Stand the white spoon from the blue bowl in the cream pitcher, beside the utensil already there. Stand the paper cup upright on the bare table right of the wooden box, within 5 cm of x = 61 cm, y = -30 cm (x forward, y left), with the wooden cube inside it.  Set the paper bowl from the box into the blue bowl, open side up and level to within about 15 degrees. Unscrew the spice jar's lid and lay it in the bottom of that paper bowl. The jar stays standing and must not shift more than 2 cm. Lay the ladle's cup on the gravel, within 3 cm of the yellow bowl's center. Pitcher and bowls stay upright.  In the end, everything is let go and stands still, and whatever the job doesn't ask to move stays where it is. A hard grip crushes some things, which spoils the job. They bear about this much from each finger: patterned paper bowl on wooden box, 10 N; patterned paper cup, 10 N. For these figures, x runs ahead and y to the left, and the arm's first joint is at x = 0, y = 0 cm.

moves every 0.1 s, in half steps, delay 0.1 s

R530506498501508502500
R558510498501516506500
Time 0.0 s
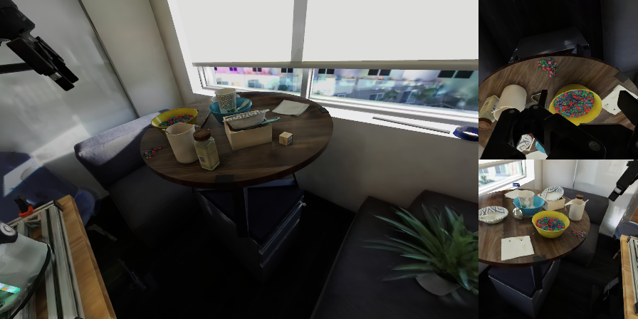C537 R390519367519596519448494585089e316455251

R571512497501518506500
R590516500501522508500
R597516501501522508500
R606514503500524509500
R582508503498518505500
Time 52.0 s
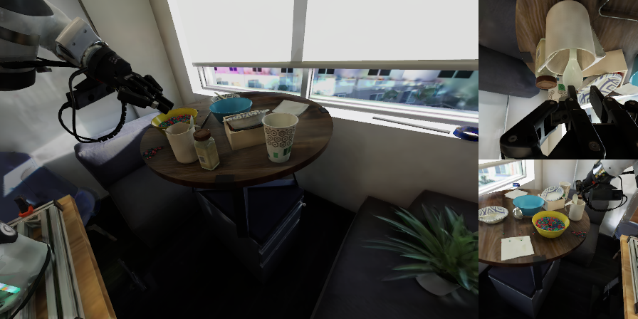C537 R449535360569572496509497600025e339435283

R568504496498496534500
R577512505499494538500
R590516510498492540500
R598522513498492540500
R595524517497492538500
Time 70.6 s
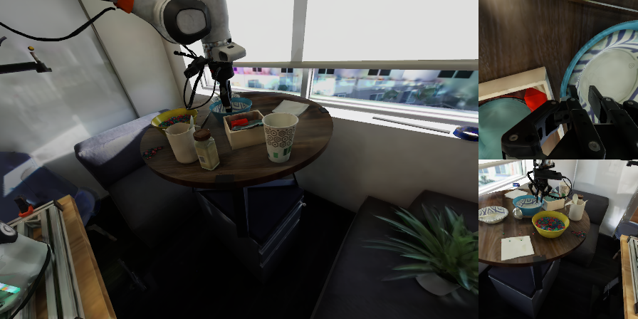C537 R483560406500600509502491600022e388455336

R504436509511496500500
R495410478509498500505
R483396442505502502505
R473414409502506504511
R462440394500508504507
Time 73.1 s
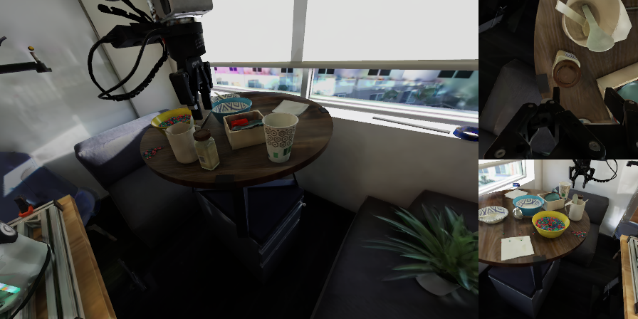C537 R473539349500600499522501597062e372434295

R476510486
R480516489
R483518490
R488516492
R492516497505500498500
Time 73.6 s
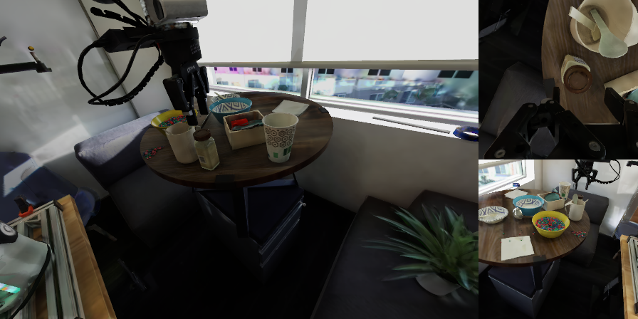C537 R470541345498600498523502597062e371434292

R494518501505500496500
R495516502505500496500
R496514502505498496500
R497510503505498496500
R499506503505498496500
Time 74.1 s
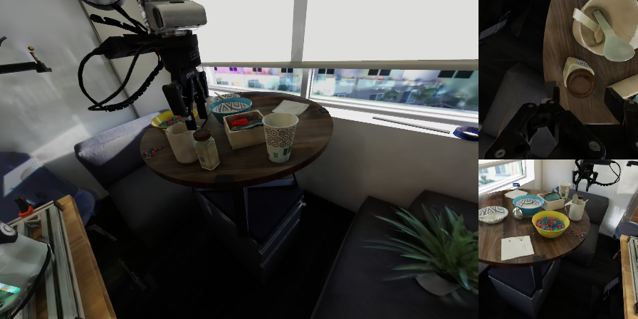C537 R469543345498600498524503597062e371434292

R500504504505498496500
R500504504505498496500
R499504503505498496500
R496502502
R496498500
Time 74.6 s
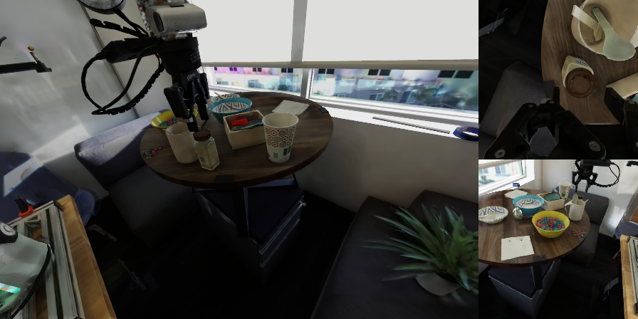C537 R470544345500600499524501597062e371434292

R496494500
R496494500
R497496499
hold
hold
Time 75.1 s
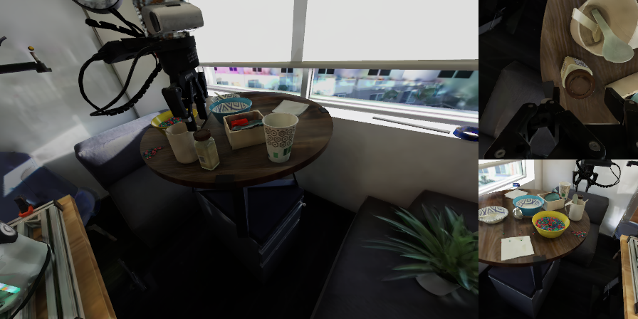C537 R469543345501600500524499597062e370434291

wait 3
R502516504
R500530504
R501542506
R502548505
R504536505
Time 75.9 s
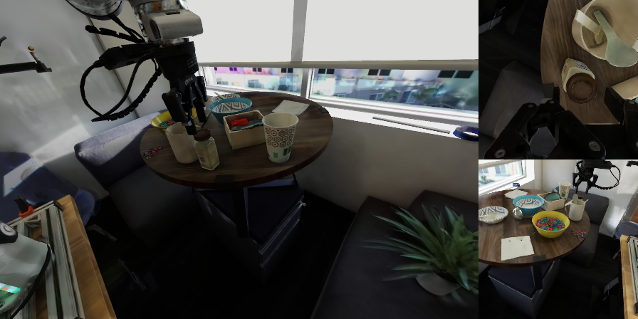C537 R468546345501600500523499597062e370434291

R505530507
R505524507
R505516507
R503512507
R504508509503502503460
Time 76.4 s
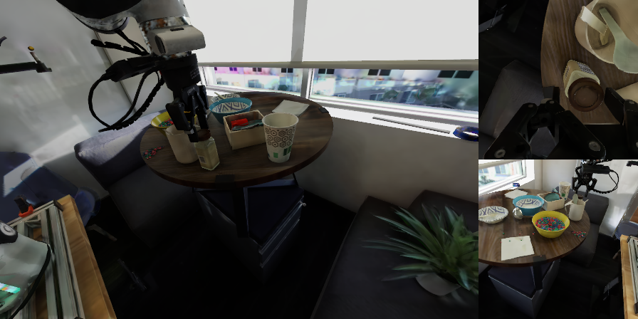C537 R468550345501600499522501598062e372434293

R504506509503502503460
R504506509503502503460
R505506507503502503460
R505506507502502504460
R504506505501502502460
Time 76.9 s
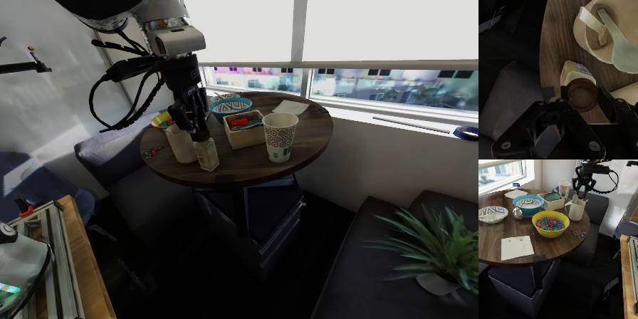C537 R468551345501600500523500597044e372434294

R504508505499502503460
R501508502
R500508500
R497508499
R497508497
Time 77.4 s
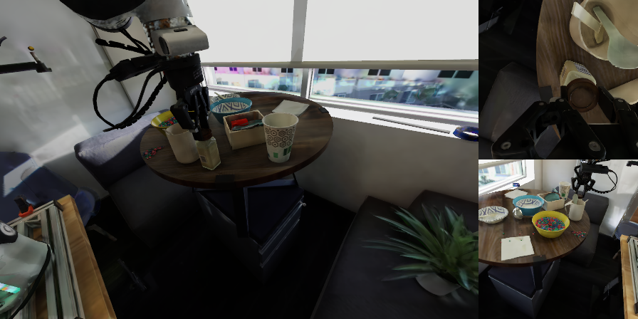C537 R469551346501600501524499597044e372434295

R494506496498454501490
R494506496498410501490
R494506496498374501490
R494506496498360501490
R495506498498352501490
